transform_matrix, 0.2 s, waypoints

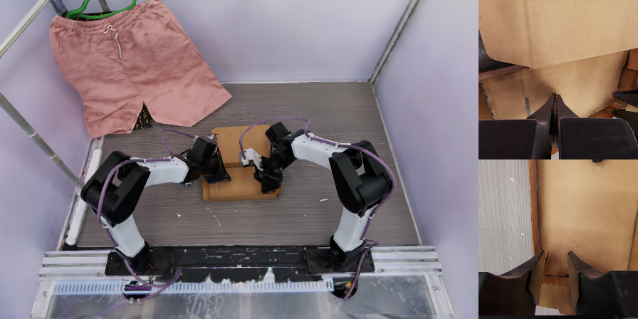R 245 -83 36, -18 59 -79, 98 5 -19, 29. L 289 39 18, 40 -46 -79, 4 -85 52, 0. Camera -170 -9 944, 50 0 -87, -1 -100 -1
right matrix: 0.076 0.980 -0.181 0.245 0.809 0.046 0.587 -0.083 0.584 -0.191 -0.789 0.036; gripper: 0.029
left matrix: 0.915 0.037 0.401 0.289 0.238 -0.854 -0.463 0.039 0.326 0.519 -0.790 0.018; gripper: 0.000

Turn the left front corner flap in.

right matrix: 0.075 0.978 -0.193 0.237 0.793 0.059 0.606 -0.077 0.604 -0.199 -0.772 0.026; gripper: 0.030
left matrix: 0.923 0.057 0.381 0.280 0.234 -0.870 -0.434 0.048 0.307 0.490 -0.816 0.004
